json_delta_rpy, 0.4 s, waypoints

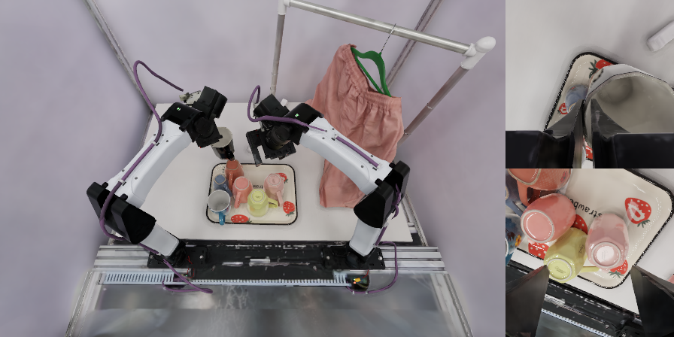R 283 -14 221, 32 27 -91, 39 -91 -14, 83. L 338 183 250, 58 20 -79, 39 -92 5, 6. Camera -112 16 856, 49 3 -87, 1 -100 -3

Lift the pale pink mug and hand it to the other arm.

{"right": {"position": {"x": -15.3, "y": -22.9, "z": -44.4}, "rotation": {"roll": -8.9, "pitch": 5.4, "yaw": 0.7}}, "left": {"position": {"x": 2.8, "y": 12.0, "z": 15.4}, "rotation": {"roll": 2.6, "pitch": -2.9, "yaw": 3.2}, "grip": 0.00}}
